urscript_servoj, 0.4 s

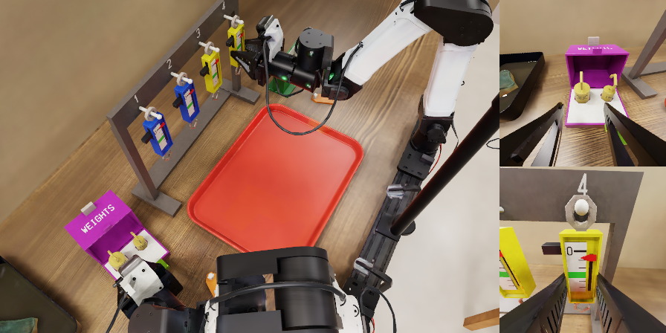R joints 20 102 40 62 18 -2, 468 -136 216, 100 3 0, 3 -100 3, 36. L joints 33 113 33 52 41 19, 402 375 71, 92 -18 -34, -20 -98 0, 55. Camera 110 415 794, 26 -44 -86, -86 -51 0
servoj([0.3411, 1.7804, 0.6959, 1.0756, 0.3175, -0.0270]) # right
rq_move(157) # right
servoj([0.5675, 1.9727, 0.5803, 0.9155, 0.7075, 0.3344]) # left
rq_move(105) # left

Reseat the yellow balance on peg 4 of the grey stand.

servoj([0.3794, 1.6052, 0.5192, 1.0874, 0.3429, -0.0220]) # right
rq_move(185) # right
rq_move(103) # left
